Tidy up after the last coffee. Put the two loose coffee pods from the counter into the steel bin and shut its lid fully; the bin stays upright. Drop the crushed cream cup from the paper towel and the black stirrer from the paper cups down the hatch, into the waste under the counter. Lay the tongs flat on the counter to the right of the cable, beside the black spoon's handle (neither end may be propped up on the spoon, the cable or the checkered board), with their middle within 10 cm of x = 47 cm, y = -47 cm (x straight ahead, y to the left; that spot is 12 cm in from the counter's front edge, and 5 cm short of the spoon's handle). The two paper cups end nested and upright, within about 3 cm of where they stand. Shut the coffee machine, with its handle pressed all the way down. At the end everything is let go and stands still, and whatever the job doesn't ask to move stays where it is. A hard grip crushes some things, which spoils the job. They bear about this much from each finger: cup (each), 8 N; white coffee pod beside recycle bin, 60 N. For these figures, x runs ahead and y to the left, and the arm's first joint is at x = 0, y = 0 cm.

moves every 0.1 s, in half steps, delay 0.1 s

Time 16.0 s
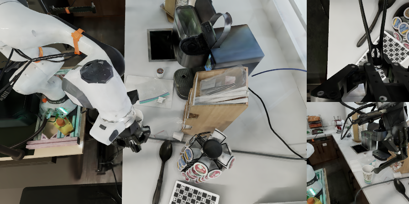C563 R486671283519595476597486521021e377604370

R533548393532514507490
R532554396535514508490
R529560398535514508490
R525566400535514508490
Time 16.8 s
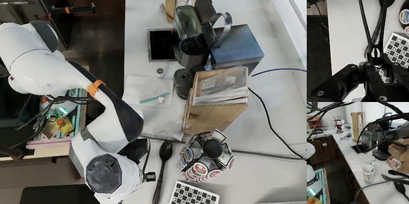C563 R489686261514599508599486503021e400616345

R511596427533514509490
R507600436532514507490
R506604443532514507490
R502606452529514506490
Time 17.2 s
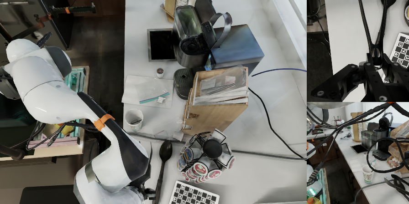C563 R489698254512596524599488495021e408628332

R500608461529514506490
R496610470527514507490
R494610478527516507490
R494610485527516507490
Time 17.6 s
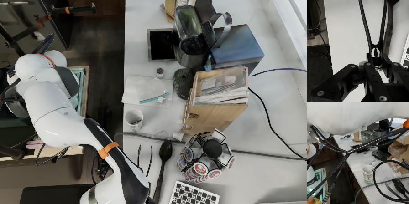C563 R487712250512592536599491490021e411641322

R491608489527518507490
R491608492527518507490
R489606493526518508490
R493580492520514507490
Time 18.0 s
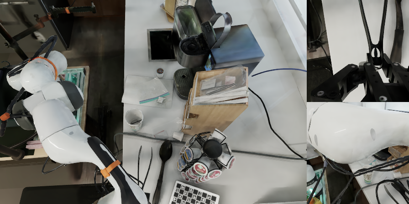C563 R486726250512587547599494485021e412651316

R493574492517514506490
R496564493515514505490
R494560494513514506490
R494558497513512506490
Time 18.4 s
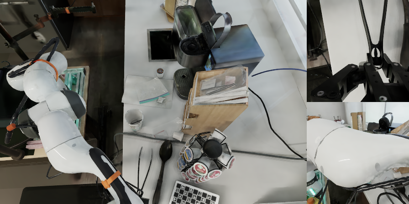C563 R485736251513584553598496482021e413660312

R494552497511510507490
R495546496508510507490
R496542493507510505490
R496534493506510506490
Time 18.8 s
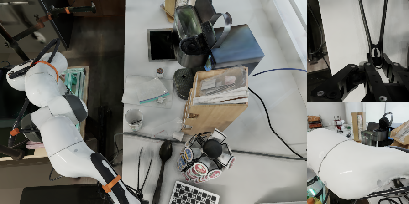C563 R484741251513582556598497481021e413665310

R496532493506510506490
R496534493506510506490
R495536496506508506490
R495534496505508504490
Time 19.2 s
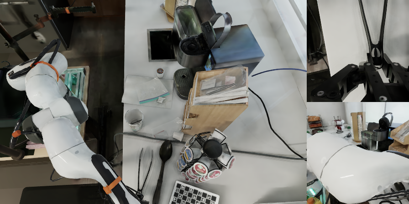C563 R484744251513582556598498480021e413667310

R495528496505508504490
R495522496503508505490
R496520493503508505530
R496520493503508505530
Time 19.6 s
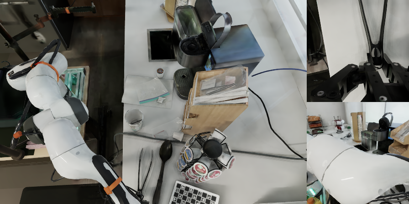C563 R484745251513581557598498480021e413668310

R496520493503508505529
R495518496503508505520
R494514497502506503510
R496508498
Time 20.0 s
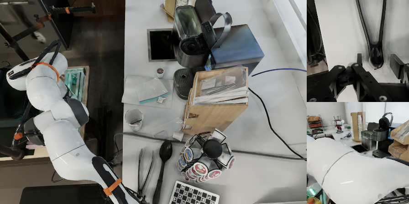C563 R484747250514581557597499477050e413670309

hold
hold
R501496502
hold
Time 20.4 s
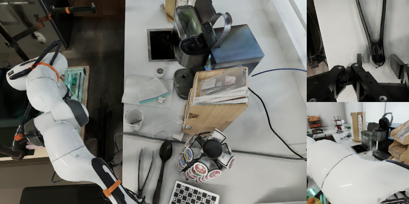C563 R484748250514581557597500476050e412671309

hold
hold
hold
hold
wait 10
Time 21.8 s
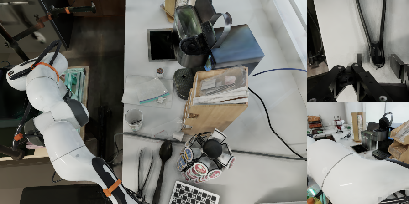C563 R484748250514581557597500476050e412670309

hold
hold
R501504497
R501504497
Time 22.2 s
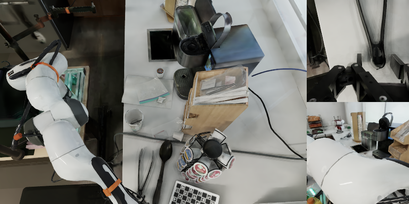C563 R484747251514581557597501476050e412669309

R501502497
hold
Re501510497
R499472498e499498498
R500444500e496490500
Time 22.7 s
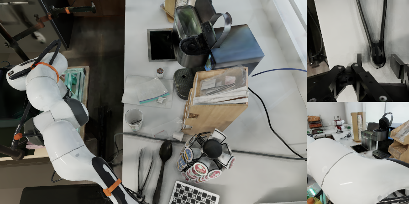C563 R484747250514581557597500476050e412669309

R505422513496492498500
R509408527494484497500e504418530
R514420552485472495500
R516436572479464496500
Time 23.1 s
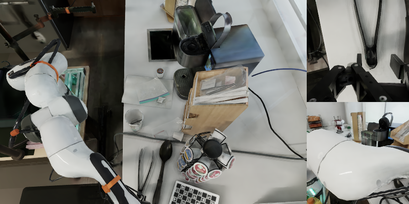C563 R486738250513583554598497480050e413663311

R518458582474460494500
R517472589473458493500
R511480591472458491500
R508482590472458491500
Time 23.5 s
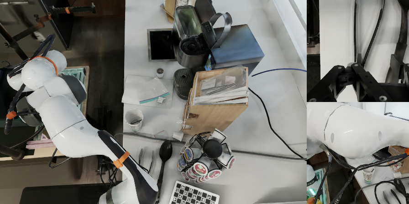C563 R491731259507590544600492501050e415646322

R506482587472456491500
R508480586471456489500
R512480585471456489500
R514480584471458489500
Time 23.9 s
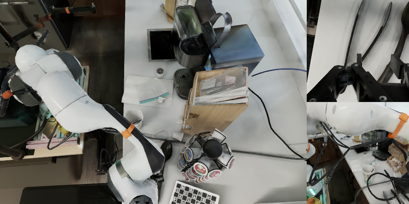C563 R494729270502595530596490525050e414632334

R519478584470458488500
R522478582470456488500
R524478581470456488500
R526478582470456488500
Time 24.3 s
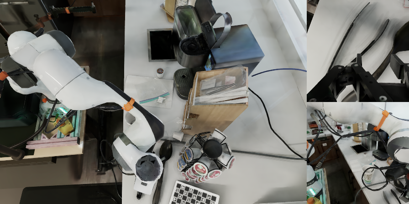C563 R498727282502599515587491548050e411622345

R531480581470458488500
R536482583470458488500
R542486584470458488500
R545488585470458488500
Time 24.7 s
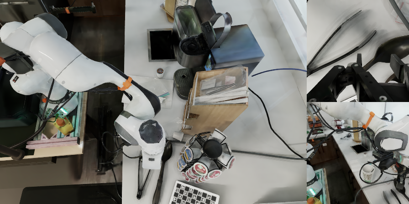C563 R502725294506600500574496567050e406615354

R548494583472460488500
R552496581472462488500
R557500578475466489500
R560504576478470490500
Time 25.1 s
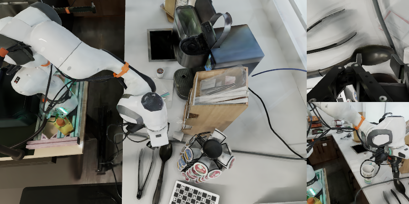C563 R508726306512598487557504582050e403612360

R562506571481476490500
R558504561483482491500
R552502546488488491500
R549502536491492492500
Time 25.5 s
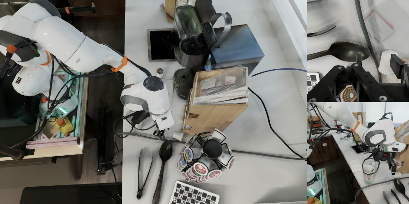C563 R515728318518596479543511589050e404612363

R546500527492494493500
R543502522493496495500
R541502518494498494500
R539502512497500495500
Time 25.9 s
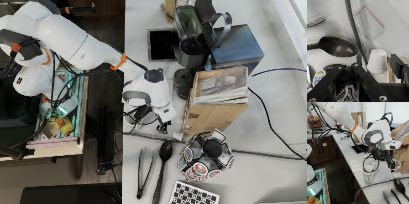C563 R518728323521595476538515592050e404612365

R538504510497500495500
R539504507497502495500
R540504509497502495500
R541506511497500495500
